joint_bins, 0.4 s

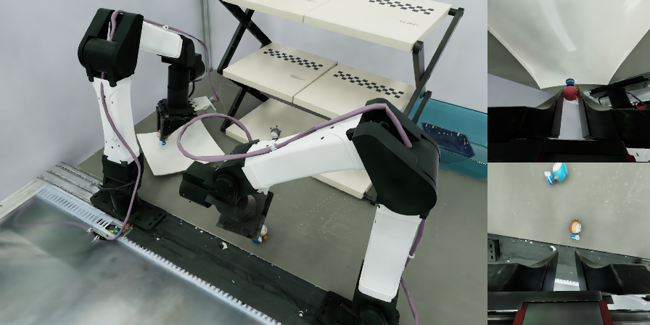R joints 96 94 61 -51 38 87, 47 -4 75, 58 13 -80, 14 -99 -6, 37. L joints 6 97 66 -67 -5 42, 229 369 74, -16 6 -99, -58 -81 4, 29. Camera -395 -261 700, 65 38 -65, 51 -86 0

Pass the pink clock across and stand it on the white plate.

131 129 127 129 131 128 112 128 130 124 134 128 128 37
